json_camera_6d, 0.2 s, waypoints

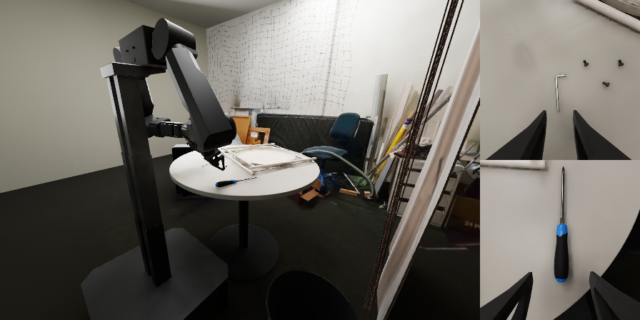R -96 29 873, 44 72 53, 51 29 -81, 60. L -239 -52 1145, 31 68 66, 81 17 -56, 28. Camera 409, 0 -95 -31
{"right": {"position": [-0.096, 0.029, 0.873], "rotation": [0.740, -0.627, 0.243, 0.510, 0.288, -0.810], "gripper": 0.060}, "left": {"position": [-0.239, -0.052, 1.145], "rotation": [0.495, -0.708, 0.504, 0.813, 0.173, -0.556], "gripper": 0.028}}

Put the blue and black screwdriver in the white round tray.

{"right": {"position": [-0.100, 0.043, 0.870], "rotation": [0.749, -0.614, 0.248, 0.497, 0.274, -0.823], "gripper": 0.062}, "left": {"position": [-0.237, -0.039, 1.145], "rotation": [0.484, -0.701, 0.524, 0.828, 0.173, -0.533], "gripper": 0.030}}
